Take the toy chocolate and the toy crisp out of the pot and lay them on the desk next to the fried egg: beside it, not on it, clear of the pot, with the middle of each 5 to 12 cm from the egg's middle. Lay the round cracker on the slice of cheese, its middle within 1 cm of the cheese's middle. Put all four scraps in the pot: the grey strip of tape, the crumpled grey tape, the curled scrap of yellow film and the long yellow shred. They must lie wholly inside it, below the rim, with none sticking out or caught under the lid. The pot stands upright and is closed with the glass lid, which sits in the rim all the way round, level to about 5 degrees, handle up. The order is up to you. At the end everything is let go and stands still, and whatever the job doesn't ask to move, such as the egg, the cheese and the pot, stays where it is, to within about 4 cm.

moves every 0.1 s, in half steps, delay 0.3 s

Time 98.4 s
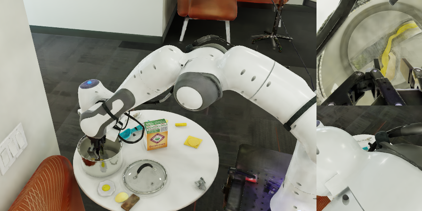C537 R443739481500600500481500402038e533612433

R502496498
R502496500
R502496500
R502496500
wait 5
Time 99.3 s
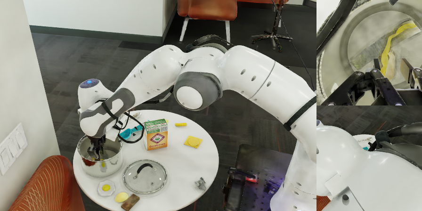C537 R443739481500600499481499402038e533612433

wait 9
R500476500
R500452500
R500406500
R504370502
R513346510502504498500
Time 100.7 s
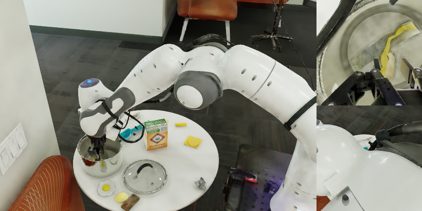C537 R443738481500600499481499402038e533610433

R525336521502510496500
R544362547502526496506
R557394568502540496506
R570450596502560496511
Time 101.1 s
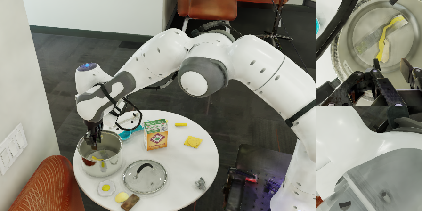C537 R442720482498600499480499402038e536600432

R577492616500574496506
R578530625500586496509
R574550626500592496500
R569560619502596498508
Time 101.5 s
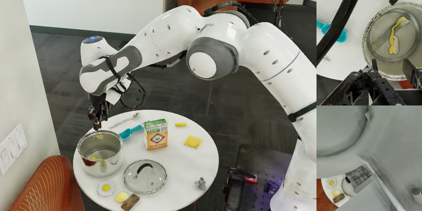C537 R449703493499600499461499408047e541589433

R564566613502596498500
R563566607504596498507
R561564607506596497500
R567564607506596499507
